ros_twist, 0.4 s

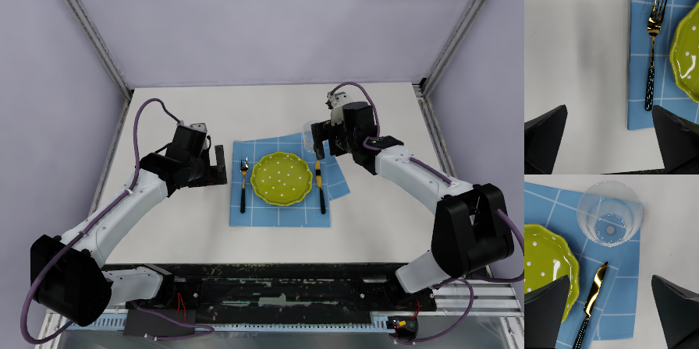R 410 -158 136, 74 26 -62, 34 -94 0, 89. L 292 195 135, 57 -9 -82, 2 -99 12, 88. Camera -113 14 860, 50 3 -87, 1 -100 -3

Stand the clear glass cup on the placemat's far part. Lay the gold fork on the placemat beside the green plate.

right_twist: {linear: {x: -0.083, y: -0.087, z: 0.022}, angular: {x: -0.02, y: 0.02, z: -0.16}}
right_gripper: {position: 0.089}
left_twist: {linear: {x: -0.002, y: 0.023, z: 0.010}, angular: {x: 0.01, y: -0.01, z: 0.00}}
left_gripper: {position: 0.089}
